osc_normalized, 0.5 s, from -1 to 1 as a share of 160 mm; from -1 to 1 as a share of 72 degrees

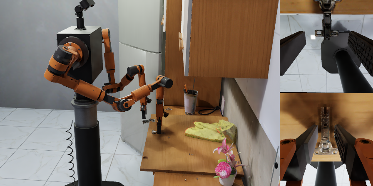R 455 -7 46, 0 1 -100, 0 -100 -1, 27. L 347 173 56, 7 -1 -100, -1 -100 1, 64. Camera 536 -1772 932, -11 93 -34, 99 11 0

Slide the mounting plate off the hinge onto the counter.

[-0.081, -0.345, 0.273, -0.012, -0.024, 0.008, -0.79, -0.005, -0.018, -0.250, 0.000, 0.000, 0.000, -0.76]
